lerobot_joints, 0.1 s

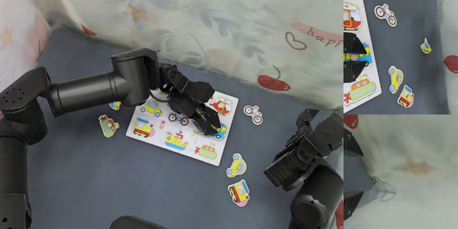R joints -4 -18 -4 -134 -77 58 -86, 474 -326 156, 68 -40 -62, -51 -86 0, 64. L joints -61 34 -78 -90 29 22 -54, 403 -61 39, -17 -69 -71, -97 24 0, 12. Camera 173 -3 1015, 23 7 -97, 31 -95 0
{"right_j1.pos": -4.4, "right_j2.pos": -17.9, "right_j3.pos": -4.1, "right_j4.pos": -133.6, "right_j5.pos": -77.3, "right_j6.pos": 58.1, "right_j7.pos": -86.3, "right_grip.pos": 59, "left_j1.pos": -60.9, "left_j2.pos": 34.3, "left_j3.pos": -78.1, "left_j4.pos": -89.9, "left_j5.pos": 28.8, "left_j6.pos": 22.3, "left_j7.pos": -53.7, "left_grip.pos": 12}

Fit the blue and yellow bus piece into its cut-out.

{"right_j1.pos": -4.4, "right_j2.pos": -17.9, "right_j3.pos": -4.1, "right_j4.pos": -133.6, "right_j5.pos": -77.3, "right_j6.pos": 58.1, "right_j7.pos": -86.3, "right_grip.pos": 60, "left_j1.pos": -60.6, "left_j2.pos": 34.2, "left_j3.pos": -78.3, "left_j4.pos": -89.2, "left_j5.pos": 28.6, "left_j6.pos": 21.6, "left_j7.pos": -53.7, "left_grip.pos": 0}
